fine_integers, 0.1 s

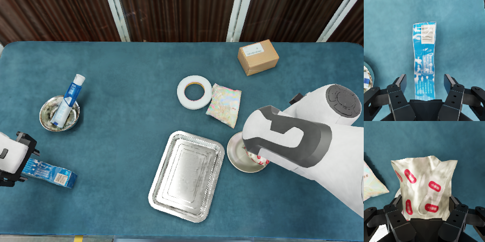R 441 -265 74, 10 12 -99, -69 -70 -15, 71. L 358 412 105, 0 -1 -100, -96 29 0, 62. Camera 198 -21 831, 37 1 -93, 0 -100 -1
44145,-26478,7372,-27719,11365,-656,7057,35841,41224,10489,18634,-25220,76,6182

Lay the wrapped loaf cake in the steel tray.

43377,-24972,7321,-27315,12343,-718,7063,36889,40973,10661,19428,-24565,433,6182
